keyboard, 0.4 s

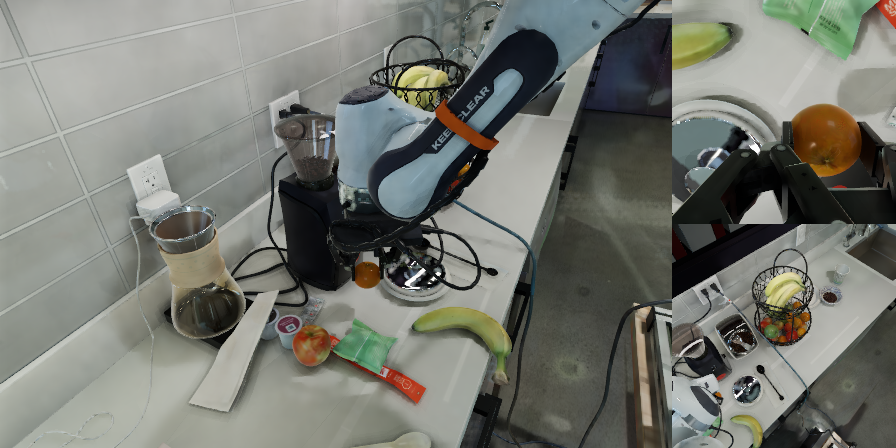R 27 514 617, 0 100 9, -100 0 -3, 48. Camera 613, -3 54 84, 100 6 0

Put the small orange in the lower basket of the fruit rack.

> d27 r17 w23 i2 q3 j2
